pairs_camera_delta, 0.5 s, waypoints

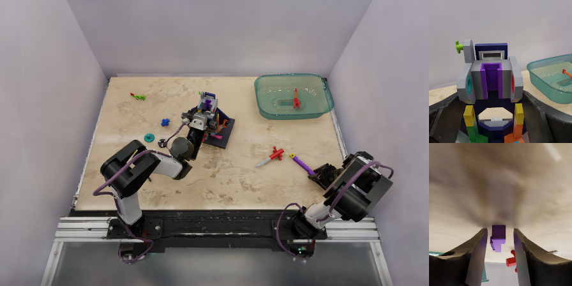R 415 135 1001, -18 31 94, -73 59 -33, 36. L -29 -122 908, 32 -93 16, 94 30 -14, 71. Camera 954, 0 -48 -87

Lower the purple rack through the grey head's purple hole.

R: position x=+0 y=+0 z=-2 rotation rx=+0.1 ry=-0.2 rz=+0.3 grip=-36 | L: position x=+0 y=+0 z=+0 grip=-1
